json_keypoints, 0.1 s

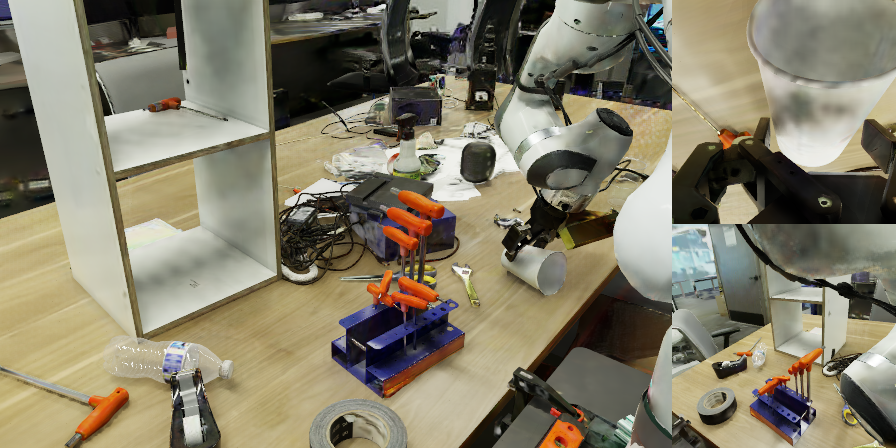R 405 -450 52, 38 -13 -91, 32 95 0, 67. Camera -33 558 634, 62 -65 -45, -72 -69 0
{"arm": {"points": [359.6, -434.2, 161.3, 391.4, -491.0, 51.5, 419.6, -408.7, 51.6]}}

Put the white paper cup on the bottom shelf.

{"arm": {"points": [357.4, -433.5, 156.1, 389.0, -490.3, 46.3, 417.2, -408.3, 46.3]}}
